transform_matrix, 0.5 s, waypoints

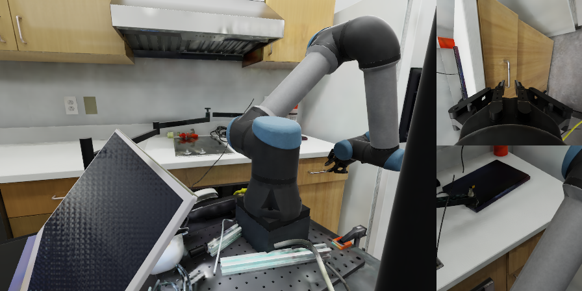R 249 -606 142, 72 -17 -67, -65 15 -74, 25. Camera -387 362 503, 86 -45 -24, -46 -89 0
matrix: -0.228 -0.654 0.722 0.249 -0.974 0.154 -0.168 -0.606 -0.001 -0.741 -0.672 0.142; gripper: 0.025

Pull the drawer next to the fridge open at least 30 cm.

matrix: -0.228 -0.648 0.727 0.293 -0.974 0.148 -0.174 -0.617 0.005 -0.747 -0.665 0.108
